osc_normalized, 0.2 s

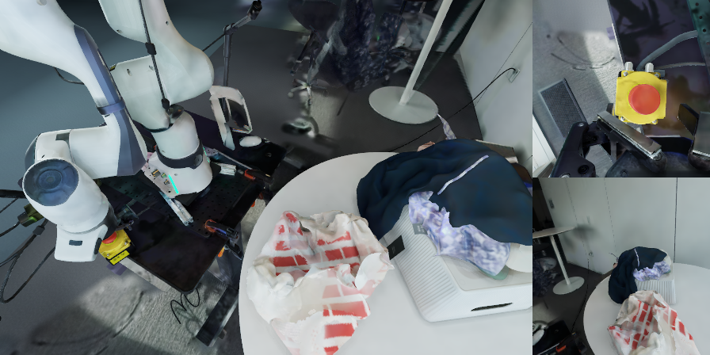R -21 -275 71, -32 8 -94, 24 97 1, 88. Camera 490 -368 696, -33 57 -75, 87 50 0

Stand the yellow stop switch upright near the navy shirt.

[-0.013, 0.004, -0.040, 0.006, -0.004, -0.009, -0.99]
